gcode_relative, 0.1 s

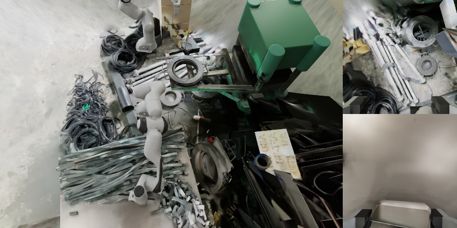R -93 -1166 20, -2 -14 -99, -98 21 -1, 60. L 278 523 326, 0 0 -100, -1 -100 0, 69. Camera 105 -1332 1781, 3 45 -89, 100 -7 0

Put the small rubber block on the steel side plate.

T1 G91 G1 X8.7 Y7.8 Z17.9 A0.0 B0.0 C0.0 S54.7
T2 G91 G1 X0.0 Y0.0 Z0.0 A0.0 B0.0 C0.0 S69.9
